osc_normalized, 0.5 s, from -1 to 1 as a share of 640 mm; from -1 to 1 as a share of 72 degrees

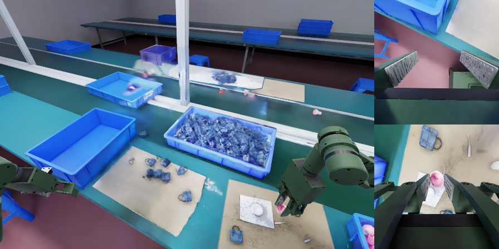R 428 -326 69, 5 -1 -100, -99 -12 -5, 30. L 454 441 104, 33 2 -94, 1 -100 -1, 85. Base. Camera 109 2 679, 79 1 -61, 1 -100 0

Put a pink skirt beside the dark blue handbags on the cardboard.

[-0.199, 0.198, -0.041, 0.002, 0.035, 0.226, 0.41, 0.000, 0.000, 0.000, 0.000, 0.000, 0.000, -1.00, 0.000, 0.000, 0.002]
